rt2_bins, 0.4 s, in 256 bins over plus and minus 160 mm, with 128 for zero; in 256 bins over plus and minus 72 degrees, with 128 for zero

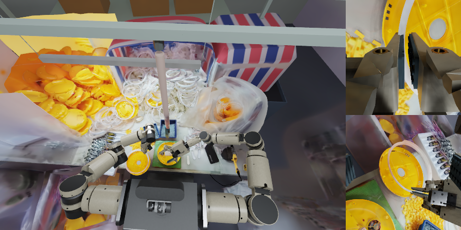R 246 36 240, -35 78 -52, 51 62 59, 76. L 319 198 72, -30 21 -93, -76 54 37, 4. Camera 33 -43 1219, 48 3 -88, 6 -100 0

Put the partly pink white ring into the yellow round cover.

0 128 128 128 128 128 128 0 127 128 119 125 123 128 255
